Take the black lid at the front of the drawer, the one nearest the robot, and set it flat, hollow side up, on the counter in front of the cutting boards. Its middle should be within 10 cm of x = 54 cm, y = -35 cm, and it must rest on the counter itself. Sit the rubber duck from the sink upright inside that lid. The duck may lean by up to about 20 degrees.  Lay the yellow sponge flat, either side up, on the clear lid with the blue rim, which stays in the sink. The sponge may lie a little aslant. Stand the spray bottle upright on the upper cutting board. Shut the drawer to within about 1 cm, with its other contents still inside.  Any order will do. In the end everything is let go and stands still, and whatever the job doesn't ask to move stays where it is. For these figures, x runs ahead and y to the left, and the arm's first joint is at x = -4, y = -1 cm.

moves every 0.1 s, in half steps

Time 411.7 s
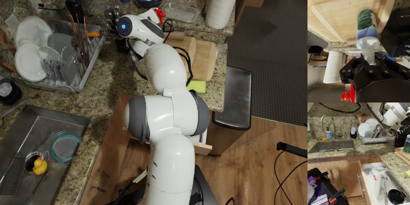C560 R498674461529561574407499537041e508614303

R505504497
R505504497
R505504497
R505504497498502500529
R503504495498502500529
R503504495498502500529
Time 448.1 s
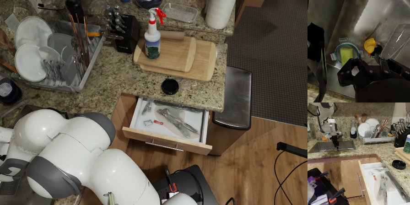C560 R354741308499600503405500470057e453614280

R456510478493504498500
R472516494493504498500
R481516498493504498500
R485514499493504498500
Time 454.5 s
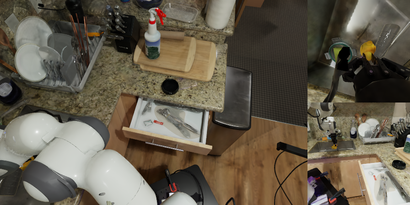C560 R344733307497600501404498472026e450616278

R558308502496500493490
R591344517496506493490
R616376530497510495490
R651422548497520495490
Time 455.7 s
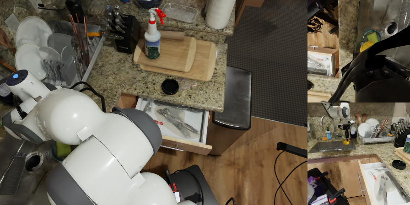C560 R400707339502600499401502513026e480590269

R691480569501536504490
R687480568501536504490
R685482569501536504490
R681482568501534504490
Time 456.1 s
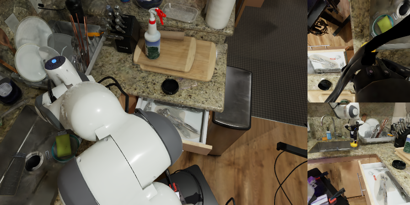C560 R426707353502600499405502532026e487587267

R679482568501534504490
R675482569501536506490
R673482569501536506490
R671482570501536506490
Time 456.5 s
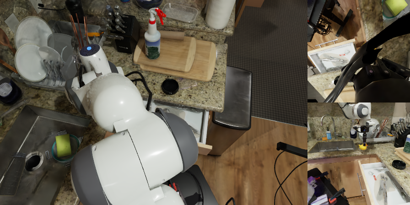C560 R452706366503600500414503550026e493587269

R668480573501536506490
R663480578501536506490
R660484583499536506490
R658488585499534506490
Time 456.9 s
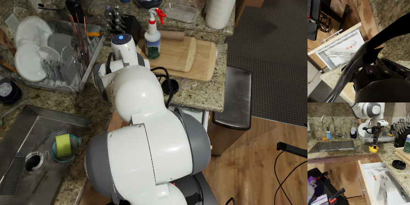C560 R478704379503600502425501566026e498588272

R659492587498534507490
R659492587496534507490
R659492587496536507490
R650494585496532507490
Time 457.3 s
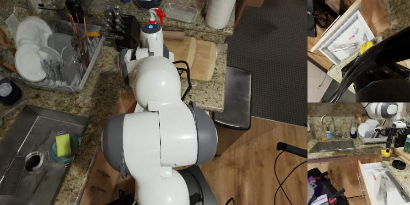C560 R503704392503600502439500579026e503592280

R641500583496528507490
R618504570496520507490
R597508561496514507490
R566506542496508507490
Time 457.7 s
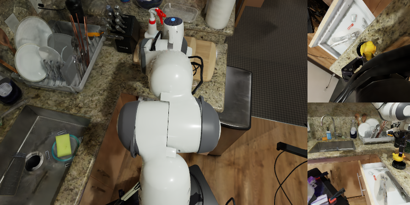C560 R521707403503600501450501586026e507599289

R542504529498502507490
R520496514498500507490
R509490504498498507490
R505484497498498507490
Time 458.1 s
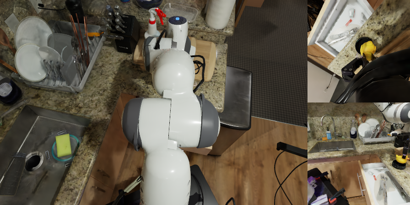C560 R524709406503600501451501587026e508603293

R504482493498498507490
R504482491498498507490
R504484491498498507490
R506486490497498505490
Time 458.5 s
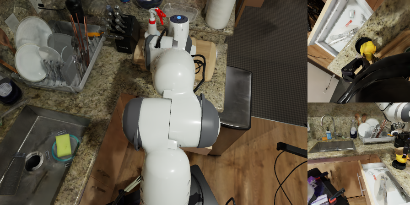C560 R525708406502600501450500587026e508603293

R506490492
R502492493
R499496494
R497496495
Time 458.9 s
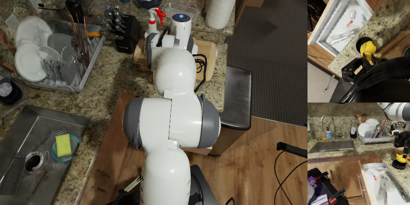C560 R525707406501600500450500587026e509603293

R497498497
R497498497
R499500496
R499500496
R499500496
R499502496
R499502496
R499502496
hold
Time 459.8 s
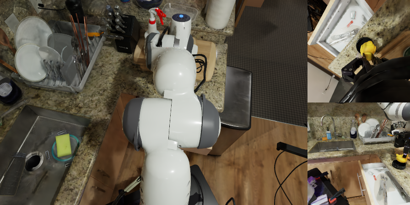C560 R525707405501600500450501586026e509603293

hold
hold
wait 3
R500504500
R500508500
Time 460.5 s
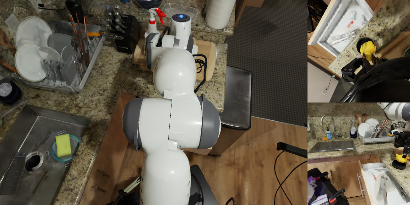C560 R525707405500600499450501586026e509602292

R500516498
R500522498
R500532498
R500538500
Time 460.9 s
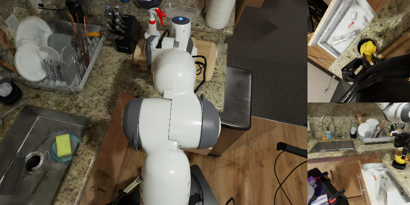C560 R525709403500600498450502586026e509602292

R499542504
R499542506
R500538510
R501536514
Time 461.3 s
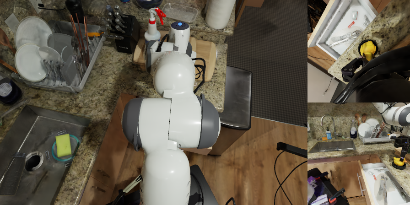C560 R524714402501600498450502586026e508603293

R502530516
R502526518
R502520518
R502516518
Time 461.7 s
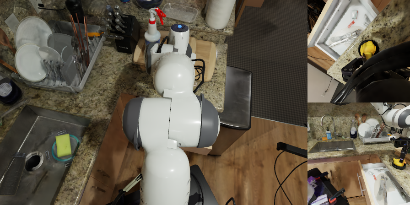C560 R525716402501600498450502586026e508603293

R502512518504500501534
R502512518504500501534
R501512514502500501534
R500508510502500501525
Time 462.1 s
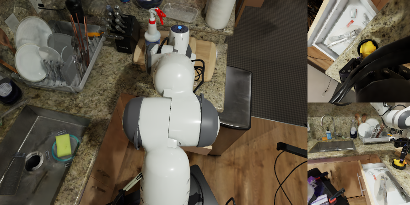C560 R525717403501600500450501587049e508604294

R500504508500500500516
R502500508500500500506
R501498506
R501498504
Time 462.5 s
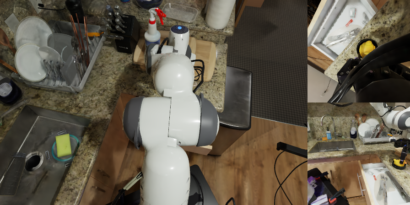C560 R525718404501600500450500587059e509604294

hold
hold
hold
hold
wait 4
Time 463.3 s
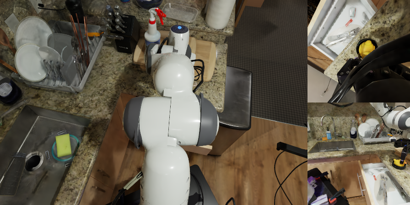C560 R525718404501600500450500587059e509605295

hold
hold
hold
R500488500
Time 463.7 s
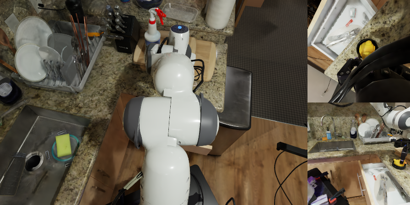C560 R525718404501600500450500587059e509605295

R500480500
R498462492500498500500
R496446482500496500500
R488444451500488502493
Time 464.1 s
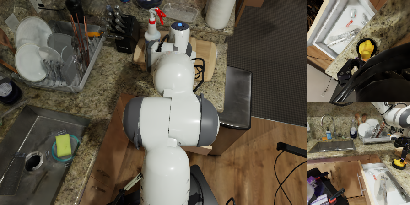C560 R525714404500600500449501586059e508603293

R479446421499480502493
R467474372497468503486
R454500334495460503491
R445524305497454503484
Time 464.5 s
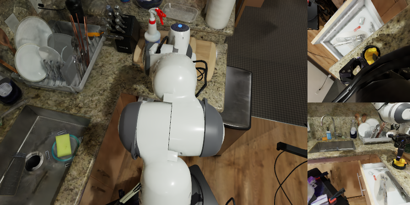C560 R521711391498600496437502577043e508596285

R440536294499452504491
R440540286501450504483
R442540284503448503491
R444536285505448503483
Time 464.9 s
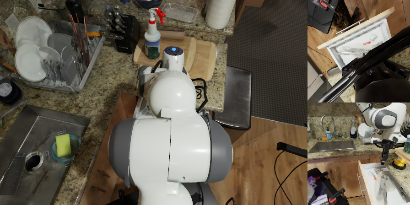C560 R513719364497600491420503559024e506587271

R445536287505448503491
R446536293505448503483
R446538299507450502491
R452550324509456502488
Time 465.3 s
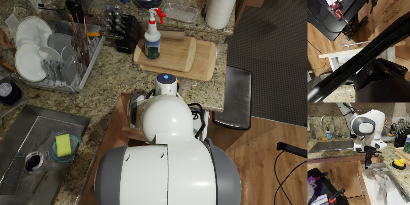C560 R506726336497599487407502537006e504582257

R457562346513462501495
R469584386516472500495
R476602419518480500500
R486610450520488497500
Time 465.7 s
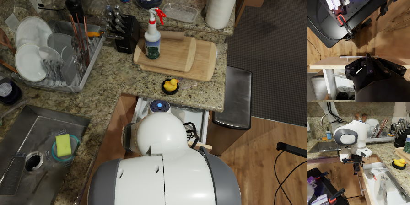C560 R502739319498600492403500525000e503582256

R491618471518494498500
R493602487514496497500
R493586496512496497500
R494554510510496498500
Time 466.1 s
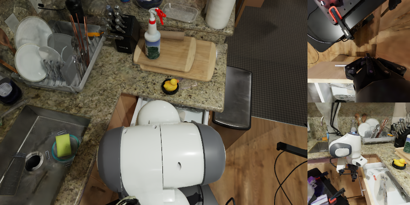C560 R502753316499600496403500523000e502587270

R495526522510498498500
R501506539512498499500
R503494549516498498500
R509492564520498497500
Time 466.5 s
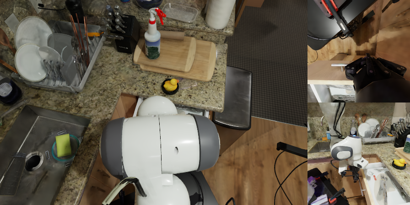C560 R502756321500600500403500523000e502590276

R515492572521498495500
R518496590525498494500
R520498608529498493500
R523498630535498492500
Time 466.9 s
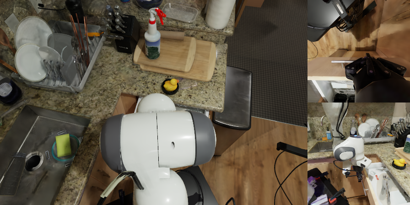C560 R505756330502600508403500524000e501592279

R526498644537496491500
R528500650539496491500
R528500650539496491500
R527500648537496491500
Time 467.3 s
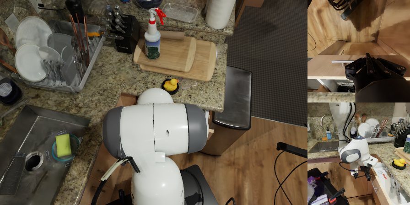C560 R509756348506597523403500524000e500598287

R527500646537496491500
R523498640537496491500
R522498635539496491500
R519496623537496491500
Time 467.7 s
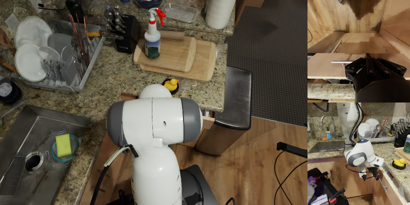C560 R513757365509593537403500524000e499605295

R516496611535496492500
R513494598531498493500
R508492586527498493500
R505488573521498495500
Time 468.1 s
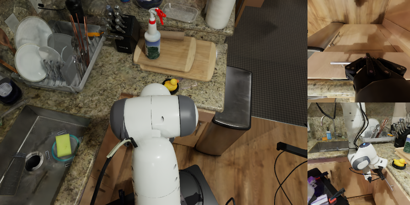C560 R516759376511588546403500524000e499612301

R502486561518498496500
R499482548516498496500
R497480540514496497500
R495480530512496497500
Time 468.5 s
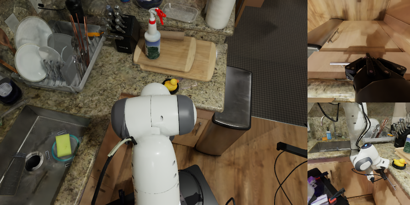C560 R517759381512587549403500524000e499614302

R493480524512496497500
R493480520510496498500
R492480518510496498500
R492480516510496498500
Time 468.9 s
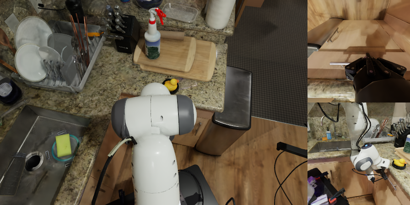C560 R517759382512586549403500523000e499615303

R492480516510496500500
R492480516510498500500
R491480514508498500500
R492484510
